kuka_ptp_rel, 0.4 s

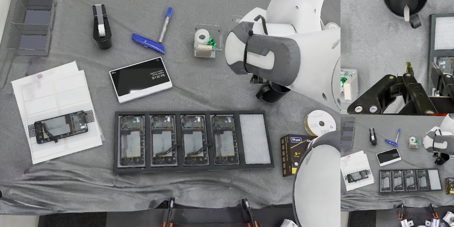R joints -17 14 6 -126 -10 142 -92, 547 -115 180, 1 -9 -100, -100 4 -2, 31. Camera 154 182 899, 35 -7 -93, -1 -100 7

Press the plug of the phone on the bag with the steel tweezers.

PTP_REL {A1 -2.42, A2 2.84, A3 -1.45, A4 3.99, A5 0.04, A6 -0.78, A7 -2.91}
GRIP(32.4)
